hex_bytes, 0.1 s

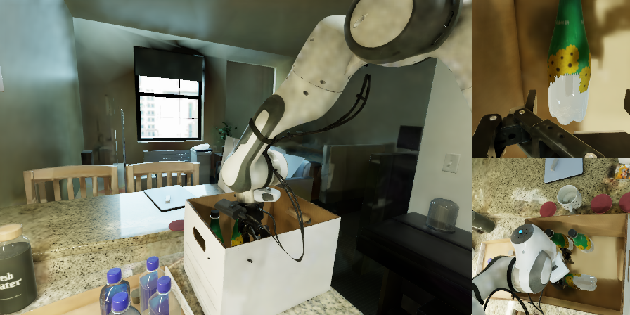R 73 425 635, 10 98 -15, -45 18 88, 88. Camera 549, 1 19 98, 100 -4 0

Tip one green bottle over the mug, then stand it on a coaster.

7FD7FF804800800800000
